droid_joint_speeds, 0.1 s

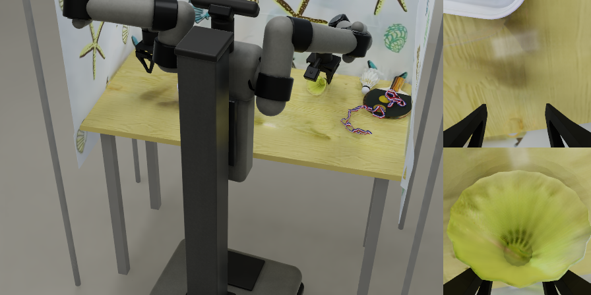R joints -63 34 -65 -70 -49 -44 -54, 565 -169 26, 17 -4 -99, 20 98 0, 43. L joints -80 108 -90 -132 -5 9 -65, 286 337 130, 1 -1 -100, -100 9 -1, 56. Torso joints 509. Base. Camera -1503 -576 1332, 74 28 -61, 35 -94 0

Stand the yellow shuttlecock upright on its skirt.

[0.08, -0.07, 0.03, 0.09, -0.12, 0.00, 0.07, 0.56, 0.00, 0.00, 0.00, 0.00, 0.00, 0.00, 0.00, 0.37, 0.000, 0.000, 0.000, 0.00]
